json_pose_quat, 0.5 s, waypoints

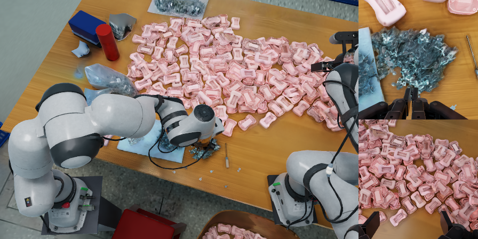R 348 -530 407, 47 1 -88, 1 -100 0, 90. L 178 -88 67, 0 -3 -100, -39 -92 2, 7. Camera -227 12 1225, 43 -1 -90, -3 -100 0
{"right": {"position": [0.348, -0.530, 0.407], "rotation": [0.002, -0.970, -0.006, -0.242], "gripper": 0.090}, "left": {"position": [0.178, -0.088, 0.067], "rotation": [0.013, 0.980, -0.201, 0.003], "gripper": 0.007}}

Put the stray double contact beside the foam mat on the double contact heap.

{"left": {"position": [0.190, -0.115, 0.054], "rotation": [-0.002, 0.973, -0.230, -0.001], "gripper": 0.000}}
